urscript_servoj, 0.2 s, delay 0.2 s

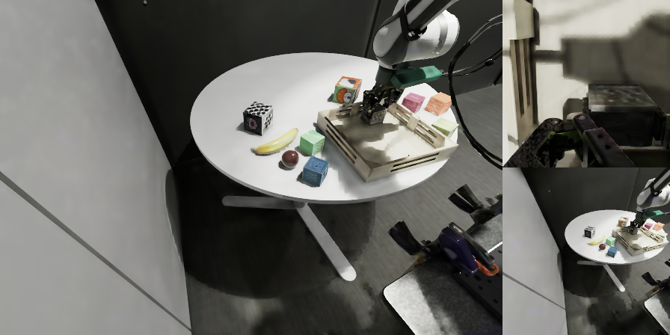R joints -8 39 -4 -107 7 145 -7, 614 -127 43, -1 2 -100, 14 99 1, 53. Camera 146 532 534, 65 -26 -71, -43 -90 -7
servoj([-0.1363, 0.6782, -0.0668, -1.8752, 0.1169, 2.5305, -0.1234])
rq_move(100)

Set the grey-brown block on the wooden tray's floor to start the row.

servoj([-0.1103, 0.6549, -0.0854, -1.9202, 0.1074, 2.5524, -0.0699])
rq_move(217)
